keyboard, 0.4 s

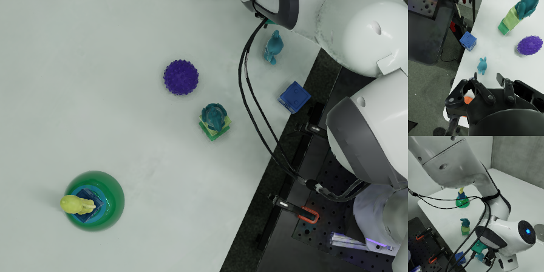R 175 1223 302, -6 95 -31, -99 -3 11, 60. Camera 1363, 0 100 4, 100 0 0

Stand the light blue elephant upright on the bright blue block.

> d1 f11 s2 e1 x1
